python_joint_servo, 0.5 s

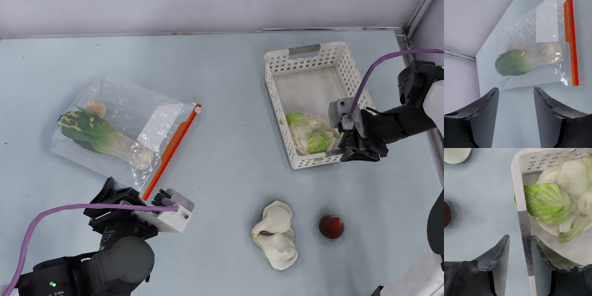R joints -12 107 81 -72 -42 -105, 334 -289 103, 5 67 -74, 100 -2 5, 25. L joints -70 59 35 -7 -61 24, 229 133 203, 96 -9 -25, -25 -62 -75, 39. Camera -8 -25 809, 45 -2 -89, -4 -100 0
right.servo_j([-0.212, 1.863, 1.419, -1.261, -0.729, -1.837])
right.gripper.move(0.025)
left.servo_j([-1.216, 1.036, 0.614, -0.114, -1.063, 0.414])
left.gripper.move(0.039)

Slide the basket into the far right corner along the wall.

right.servo_j([-0.211, 1.915, 1.382, -1.165, -0.715, -1.817])
right.gripper.move(0.000)
left.servo_j([-1.216, 1.036, 0.614, -0.111, -1.063, 0.415])
left.gripper.move(0.040)
